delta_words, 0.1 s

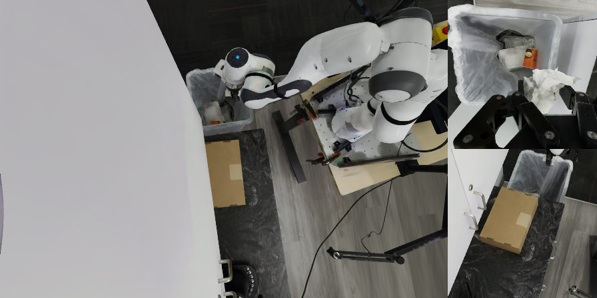R 44 1032 356, -1 100 0, 20 0 -98, 53. Camera 1367, 0 100 8, 100 0 0

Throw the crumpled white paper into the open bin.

R left 9 down 5 away 10 cw 3 close 17
